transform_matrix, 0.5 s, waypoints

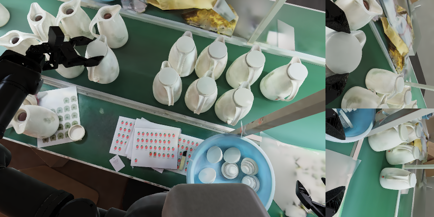R 260 -448 235, 75 31 -59, 36 -93 -4, 92. L 549 477 265, 65 -52 -55, -65 -76 -6, 77. Camera 175 95 1035, 24 7 -97, 26 -97 0
right matrix: 0.562 0.357 0.746 0.260 0.183 -0.934 0.308 -0.448 0.807 -0.037 -0.590 0.235; gripper: 0.092
left matrix: 0.383 -0.652 0.654 0.549 -0.394 -0.756 -0.523 0.477 0.836 -0.057 -0.546 0.265; gripper: 0.077

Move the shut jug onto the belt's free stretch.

left matrix: 0.400 -0.529 0.748 0.571 -0.242 -0.848 -0.471 0.520 0.884 0.007 -0.468 0.232; gripper: 0.058
